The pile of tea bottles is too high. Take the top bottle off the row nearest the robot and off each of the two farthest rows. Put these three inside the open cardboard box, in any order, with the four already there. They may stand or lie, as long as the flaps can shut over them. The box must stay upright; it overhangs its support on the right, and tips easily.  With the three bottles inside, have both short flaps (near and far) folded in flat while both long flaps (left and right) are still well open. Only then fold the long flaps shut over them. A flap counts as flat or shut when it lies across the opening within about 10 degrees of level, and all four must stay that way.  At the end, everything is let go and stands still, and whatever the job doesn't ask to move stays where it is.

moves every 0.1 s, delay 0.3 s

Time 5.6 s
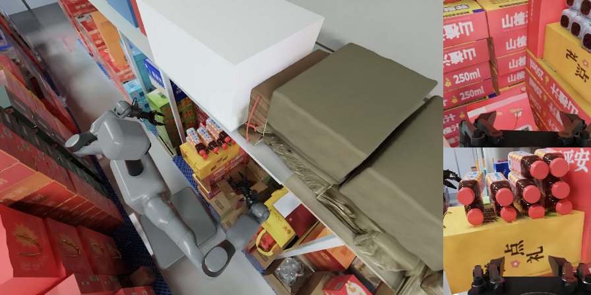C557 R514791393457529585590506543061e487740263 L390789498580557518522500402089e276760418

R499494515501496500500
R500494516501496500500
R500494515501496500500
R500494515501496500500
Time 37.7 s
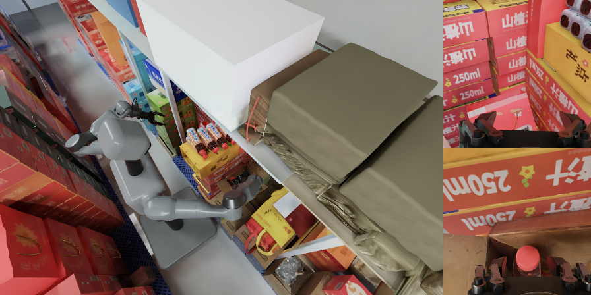C557 R520852410463582545584508554058e507733318 L390789498580557518522500402089e276760418

R499500498
hold
hold
hold
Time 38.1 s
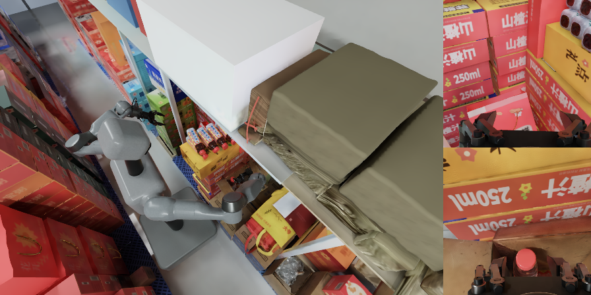C557 R521846410464582545584507554058e506728312 L390789498580557518522500402089e276760418

R484485498507501503500
R468470497513502506500
R461461495516503508500
R462459496517504508500
R462460496517504508500
R462461496517503508500
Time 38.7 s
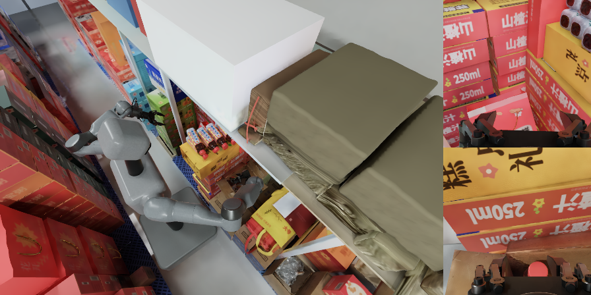C557 R511838409460572557584505553058e504728301 L390789498580557518522500402089e276760418

R462460497516503508500
R463460497515503507500
R466457499514503506505
R469455500513503506505
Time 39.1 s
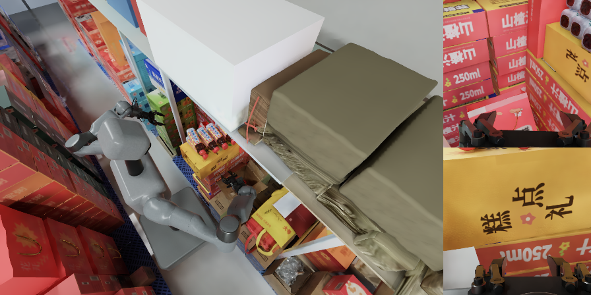C557 R495823407456552573586503551058e498729283 L390789498580557518522500402089e276760418

R472451503512502505500
R474451504510502505500
R478448506509502504500
R479447507508502503500
